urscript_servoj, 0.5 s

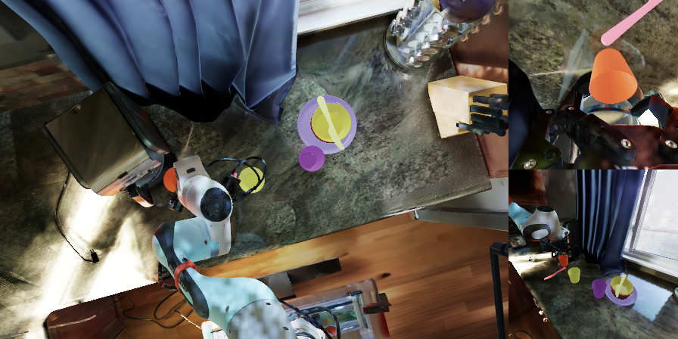R joints -5 5 24 -134 28 159 -56, 561 215 122, 28 33 -90, -76 65 0, 88. Camera 461 27 1300, 7 -2 -100, -24 -97 0
servoj([-0.0797, 0.0928, 0.4250, -2.3318, 0.4957, 2.7721, -0.9749])
rq_move(0)

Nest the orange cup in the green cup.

servoj([-0.0625, 0.0873, 0.4115, -2.3409, 0.4955, 2.7771, -0.9723])
rq_move(1)
